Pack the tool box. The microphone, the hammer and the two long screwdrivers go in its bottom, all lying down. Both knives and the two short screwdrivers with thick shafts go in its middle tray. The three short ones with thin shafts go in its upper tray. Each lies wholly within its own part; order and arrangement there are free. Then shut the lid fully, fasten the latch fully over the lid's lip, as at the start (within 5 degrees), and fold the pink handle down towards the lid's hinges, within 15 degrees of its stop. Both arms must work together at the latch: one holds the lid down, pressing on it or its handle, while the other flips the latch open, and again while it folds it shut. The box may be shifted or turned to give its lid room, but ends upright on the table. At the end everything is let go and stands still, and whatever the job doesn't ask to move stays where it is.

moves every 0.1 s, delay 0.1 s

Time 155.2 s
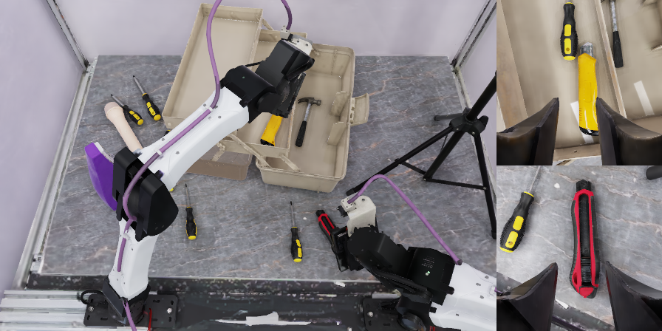C560 R545717329469564570591499542051 L512681399521568570591512461035

L497470450497494492500
L496476450497494493500
L497489449496494496500
L497502449495493498500
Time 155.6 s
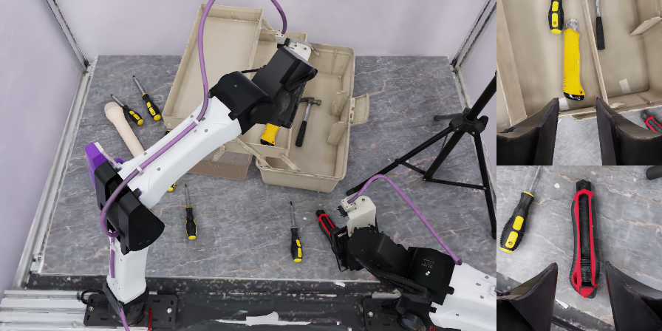C560 R545717329469564570591499542051 L513673386524568569593504463035

L496509451495493499500
L497516455495493499500
L497519459497492499500
L497521464498492499500
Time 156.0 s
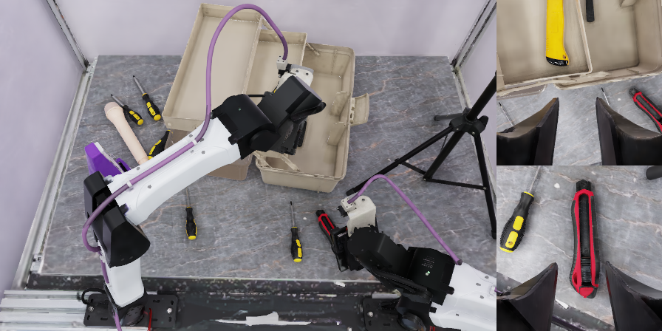C560 R545717329469564570591499542051 L513677371522572565594502466035

L499525469499491500500
L501527473500491499500
L501528478501491499500
L498530480502491499500
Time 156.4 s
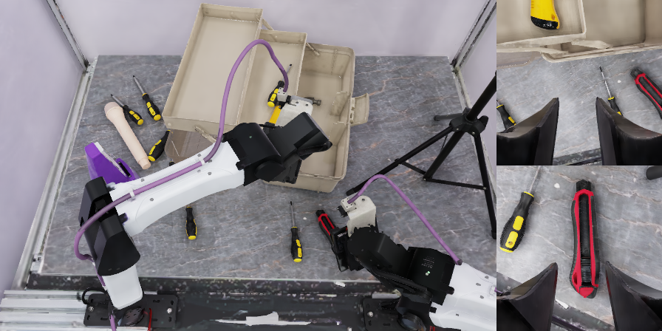C560 R545717329469564570591499542051 L512688360516576563595504470035

L496529481502491498500
L494527482503491498500
L491523479503491496500
L488520476503490495500
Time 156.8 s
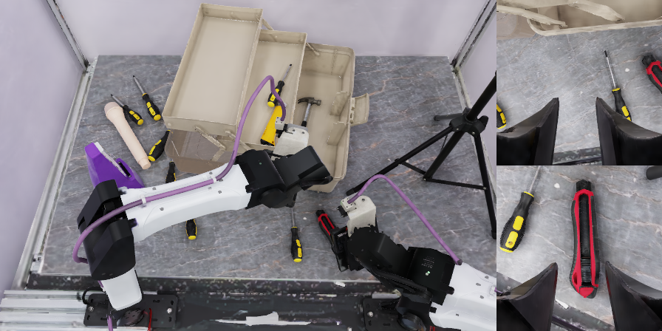C560 R545717329469564570591499542051 L510701353510578562597507476035

L485517474503490495500
L485511470504491493500
L484509467504491493500
L484507465504492493500
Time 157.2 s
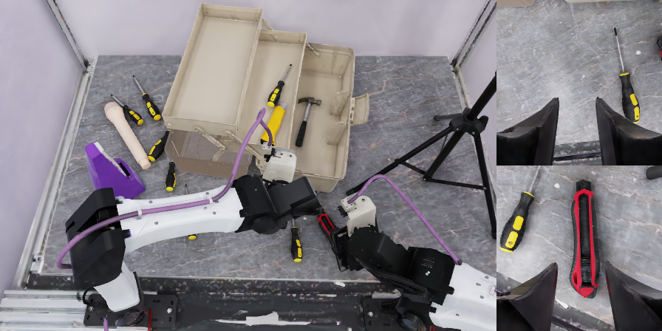C560 R545717329469564570591499542051 L505709344508577563598504481035

L487507464503491493500
L488509463502490494500
L489511463502490495500
L489514461501489498500
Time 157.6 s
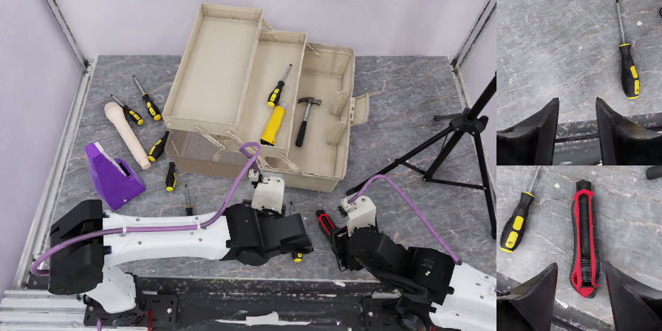C560 R545717329469564570591499542051 L503712331512577563599497486035

L490514463501488500500
L492513466501488501500
L490512478501489504500
L491511483502490505500
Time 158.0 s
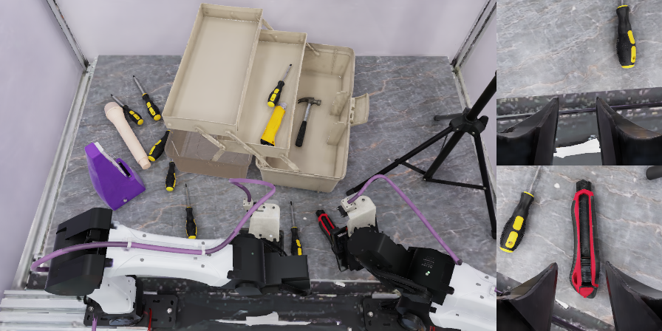C560 R545717329469564570591499542051 L503716319512578562599492492035

L494506486503491505500
L497503486503492504500
L499501486503494504500
L497500491504494504500
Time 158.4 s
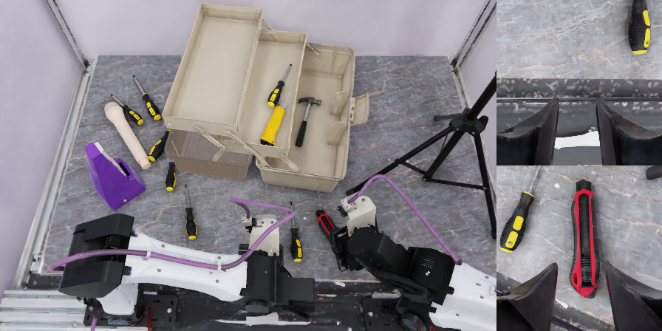C560 R545717329469564570591499542051 L502720313506578562600493499035

L496499493504495504500
L496499493504496504500
L497499494503497504500
L497498494503497505500
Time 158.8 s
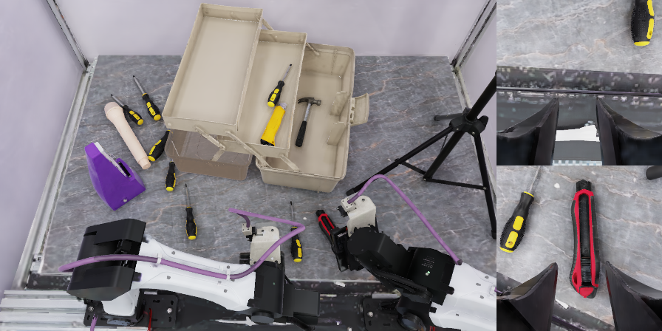C560 R545717329469564570591499542051 L503721310503578562600493503035

L497498496503497505500
L496497497503498505500
L494497499503499505500
L494496500503500505500
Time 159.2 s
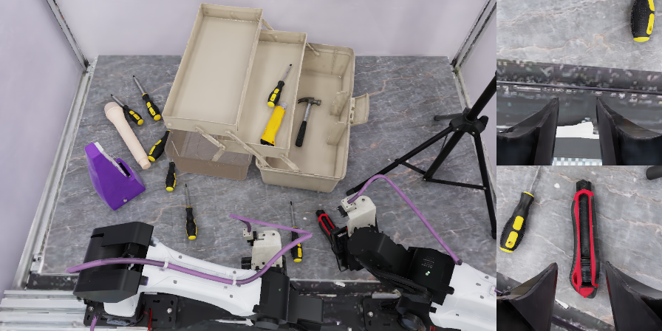C560 R545717329469564570591499542051 L503722308502578563600493506035

L494496500503500505500
L494496500503500505500
L495497501503500505500
L495498502503500504500
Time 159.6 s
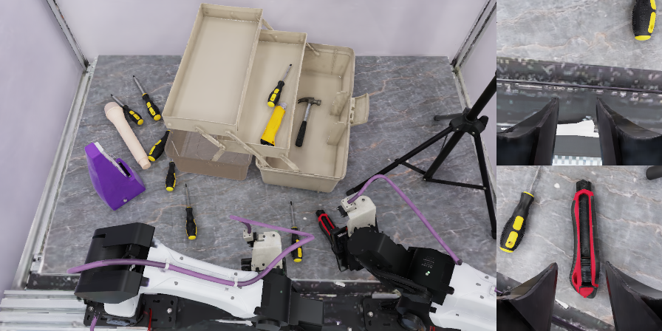C560 R545717329469564570591499542051 L503721308501578563600494506035

L495498503502500503500
L497498502
L499499501
hold
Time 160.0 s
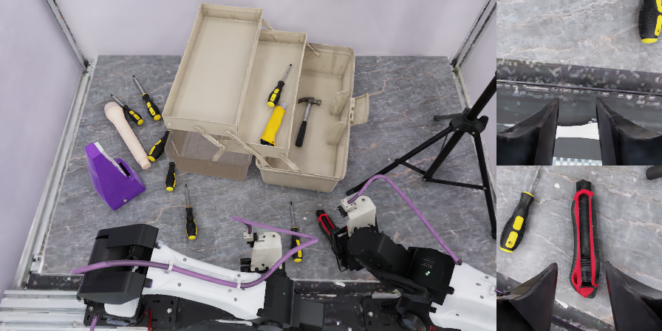C560 R545717329469564570591499542051 L501721308498576564600498506035

hold
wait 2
R499511506
R498520510
R498521510
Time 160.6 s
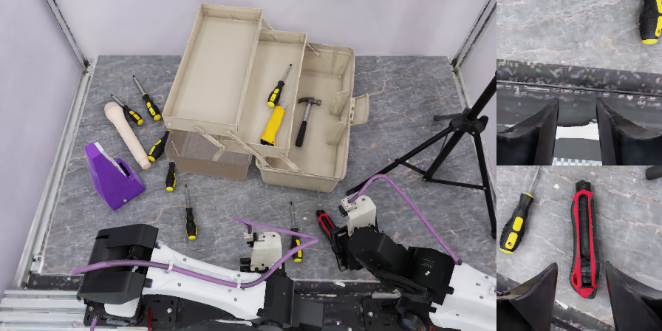C560 R546718329469564570591499541051 L501721309498576565600498506035

R494521508
R489514509501497502500
R488513509502497502500
R490509507501497502500
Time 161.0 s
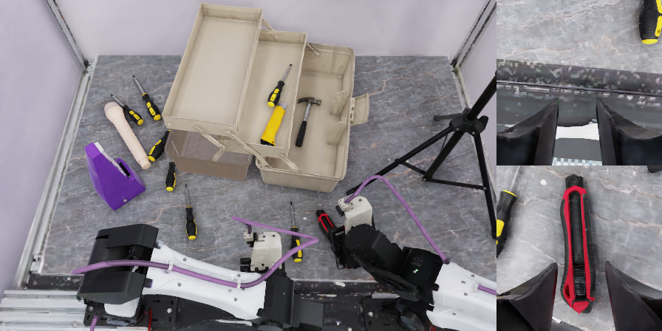C560 R546725332472566570592498539051 L501721309498576565600498506035

R491507507502497502500
R491504507502498503500
R492507506502498502500
R493507505501498502500
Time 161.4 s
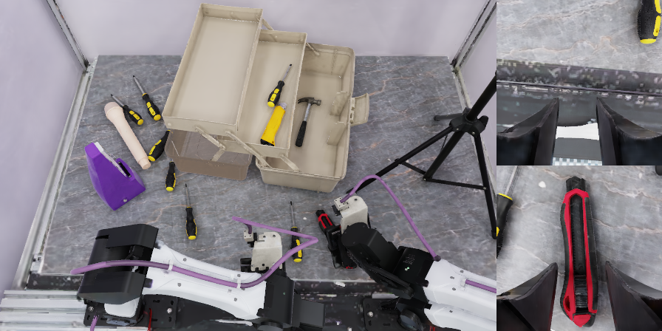C560 R545728334471566570592498540051 L502721309498576565600497506035

R494509504
R494508505
R494505504502498502500
R494502503502498502500
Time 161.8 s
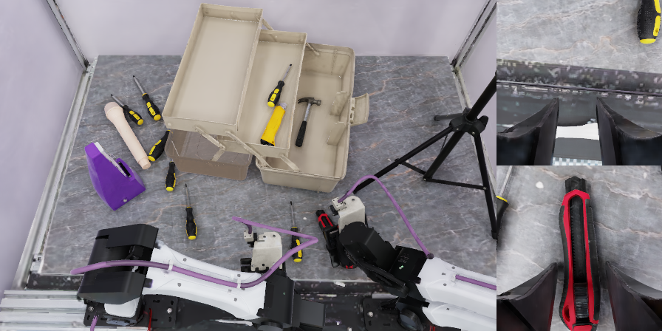C560 R545731335471566569592498540051 L502721309498576565600497506035

R495500502502498502500
R499502500
R499502500
R499502499
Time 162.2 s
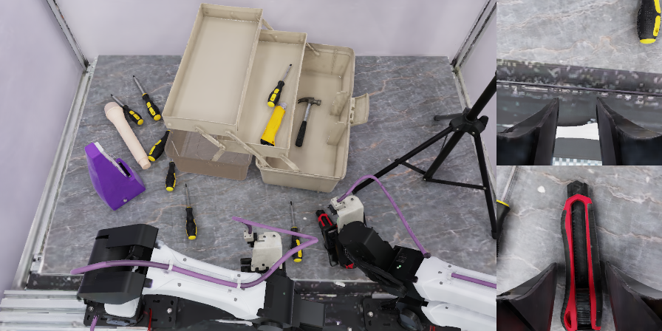C560 R544731335470565570592499540051 L502721309498576565600497506035

R499502499
R500502499
R500502499
R501502499
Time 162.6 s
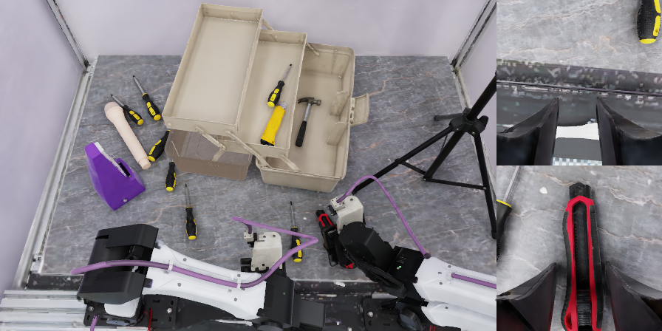C560 R543731335469564570591499541051 L502721309498576565600497506035

R500502499
hold
R500501499
R500500499
R500500499500500500460
R501501499499500500460
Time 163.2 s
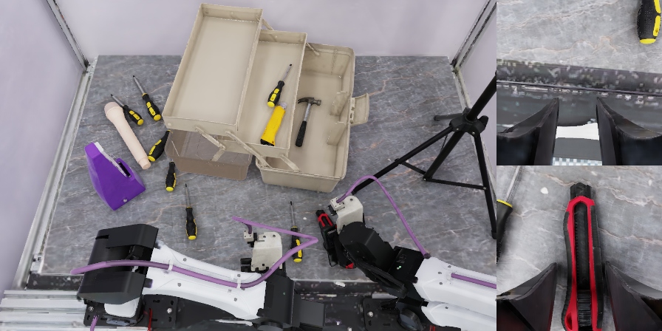C560 R543731336469564570591499541046 L502721309498576565600497506035

R501501499499500499460
R502501499499501499466
R501502499499500499465
R502501500499501499465
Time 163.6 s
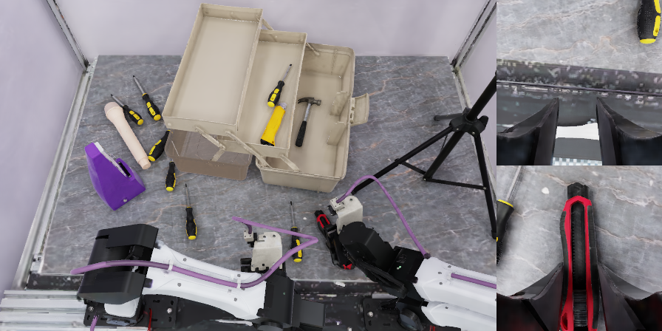C560 R543731335469564570591499542035 L502721309498576565600497506035

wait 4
R503487494
R506474488
R508460484
R505445485
R496434495501503502490
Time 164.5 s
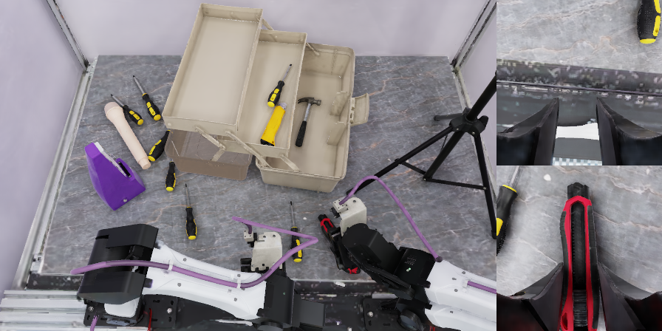C560 R545726331468566568590499543035 L502721309498576565600497506035

R491432502500505501490
R485434510498506501490
R479434515499507502490
R476434523501508505490
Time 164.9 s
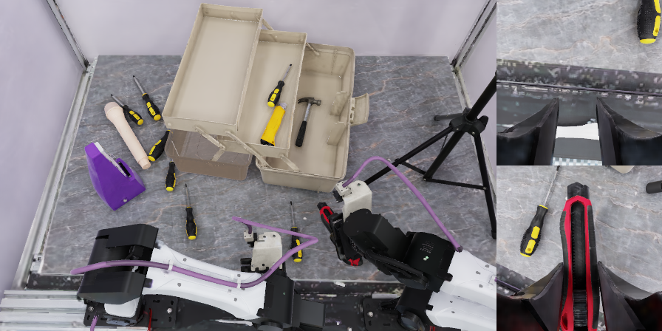C560 R541706331469568567591501542035 L502721309498576565600497506035

R476433529503509507490
R479437540506512509490
R481439549509513511490
R483450551509512511490
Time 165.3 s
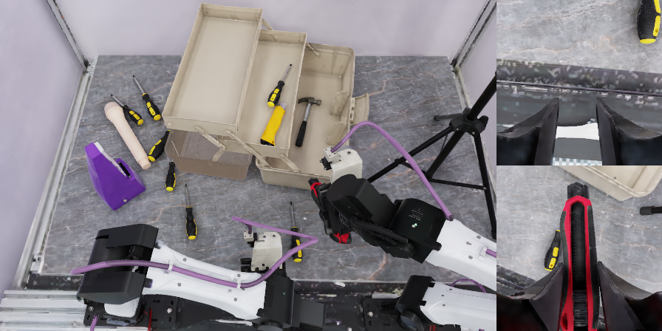C560 R534690339473569568594503534035 L502721309498576565600497506035

R484458551509511511490
R483461550510508511490
R479460550510506512490
R476458552509504512490
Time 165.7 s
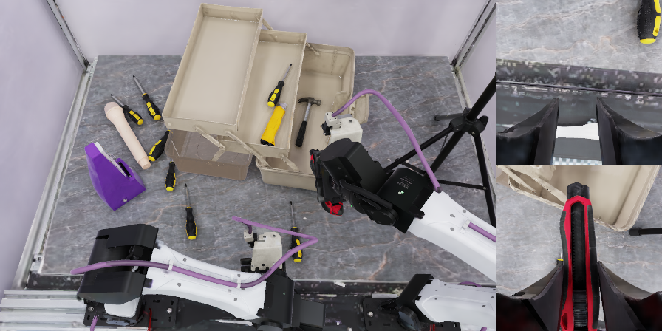C560 R533684352481567571597505522035 L502721309498576565600497506035

R474458552509503512490
R472461553508502511490
R472464552508502510490
R472465551507501510490
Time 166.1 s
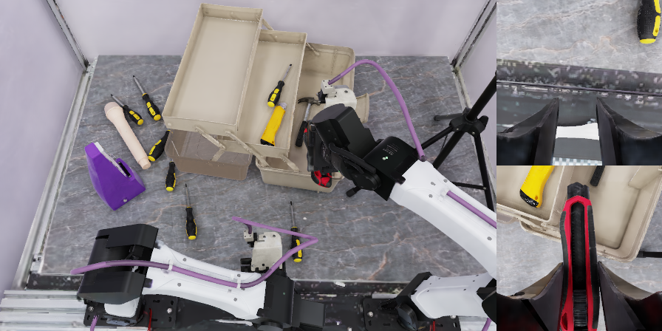C560 R530679366482567572598510515035 L502721309498576565600497506035

R472466552507502510490
R473467552506502510490
R474469551506503509490
R476474549505504508490
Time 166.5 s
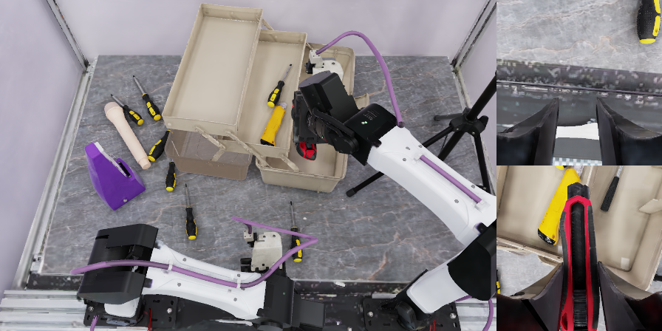C560 R523675380482566573598514512035 L502721309498576565600497506035

R478477547504506508490
R479479546504507508490
R481479548506510508490
R483479549508512508490
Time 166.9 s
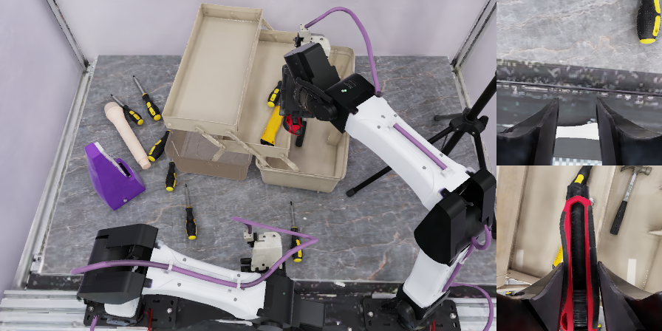C560 R517674394483567573598517507035 L502721309498576565600497506035

R486478549510515507490
R490481551511515509490
R493484552513515510490
R495486552513514511490
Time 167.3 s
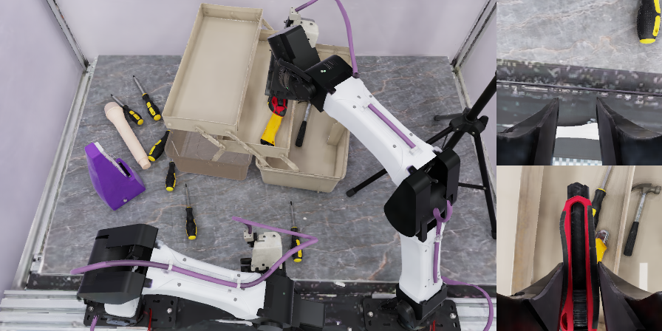C560 R512675407488565575598521498035 L502721308498576565600497506035

R495488554514511513490
R491488556514507515490
R489488555514504516490
R487490554513501517490
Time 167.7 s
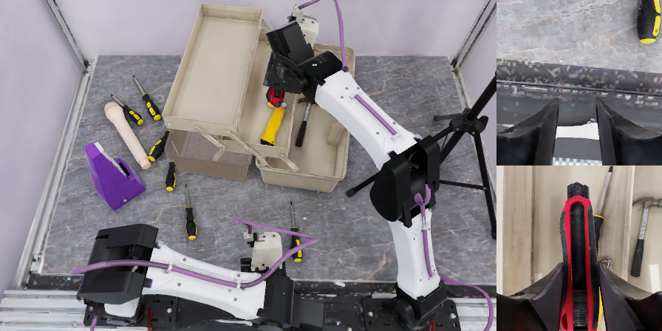C560 R513682419492564577596525489035 L502721308498576565600497506035

R485492552513499518490
R484492548512497517490
R483491542512497515490
R483489539513497513490
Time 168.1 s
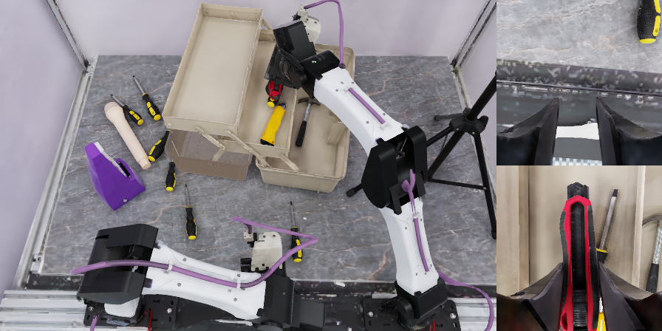C560 R514691431488563577593533488035 L502721308498576565600497506035

R484480529513498511490
R485479526513498510490
R485483525512499508490
R487489525511499507490
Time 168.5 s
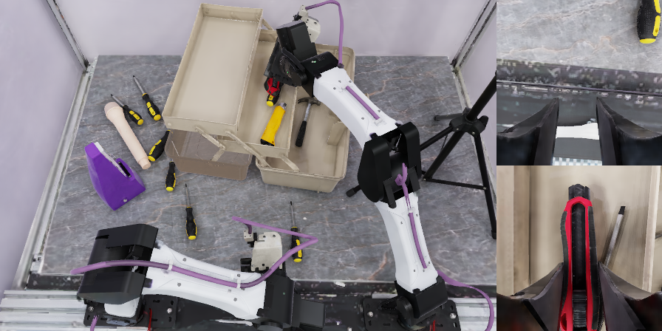C560 R512695436483560578592539490035 L502721308498576565600497506035

R490489522510500505490
R493493519509500504490
R494495517508500503490
R495498517507500502490
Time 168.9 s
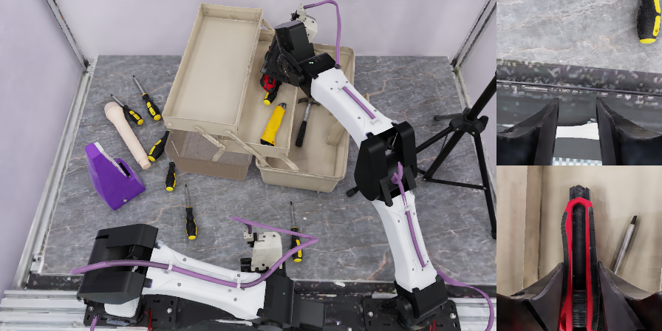C560 R510695439481557580590542492035 L502721308498576565600497506035

R495500516506500502490
R495502515506500501490
R497504515505500500490
R499505514505501499490
